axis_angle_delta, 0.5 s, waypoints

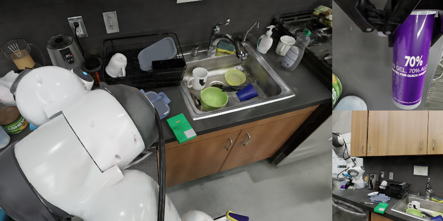R 549 312 210, -1 66 -75, -100 -8 -5, 47. Camera 0 19 927, 57 -21 -79, -34 -94 1

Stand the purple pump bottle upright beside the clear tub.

position: 8.4 1.4 3.0; rotation: -0.75 -0.49 0.45 37.9; gripper: 0.7
